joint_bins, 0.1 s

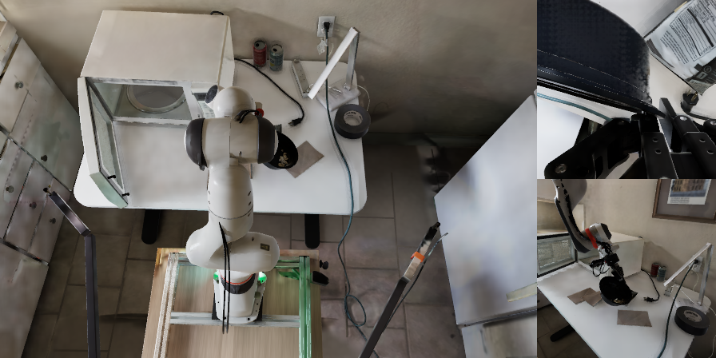R joints -3 20 5 -125 -60 134 108, 564 -90 137, 12 -59 -80, 87 45 -21, 12. Camera -294 -109 1428, 45 2 -89, 4 -100 0

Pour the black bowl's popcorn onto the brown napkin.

128 128 128 128 128 128 128 0
